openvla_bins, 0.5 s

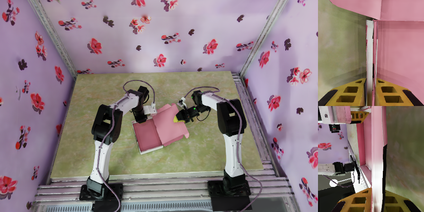R 92 84 1037, -87 47 17, 37 39 84, 1. L -102 83 1106, 8 53 84, 31 79 -53, 8. Camera 986, 1 -55 -84

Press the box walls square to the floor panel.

128 128 128 128 128 128 0 128 127 128 129 129 127 19
